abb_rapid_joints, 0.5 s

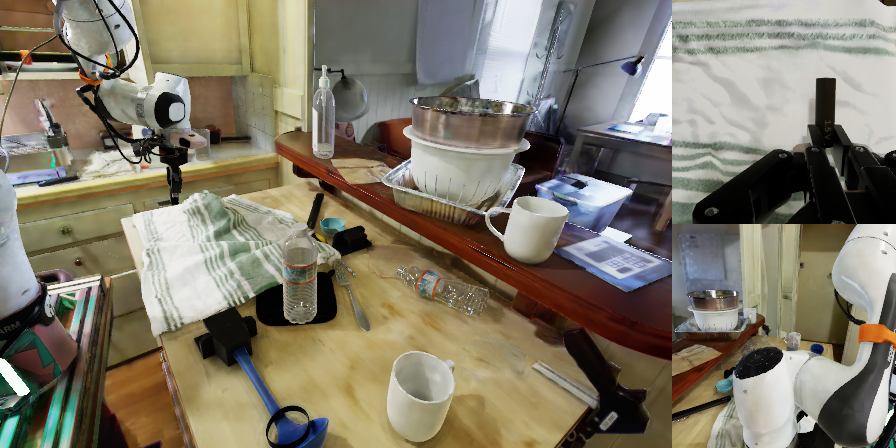R joints 33 18 25 -126 -2 138 54, 269 459 55, -15 -1 -99, -7 100 0, 14. Camera 276 -593 489, 40 79 -46, 90 -43 4
MoveAbsJ [32.8,18.1,24.6,-126.2,-2.2,138.1,53.7], vmax, fine, tool0;
g_MoveTo 13.9;

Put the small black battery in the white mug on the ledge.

MoveAbsJ [31.2,16.8,26.0,-126.7,0.1,135.9,52.0], vmax, fine, tool0;
g_MoveTo 0.2;
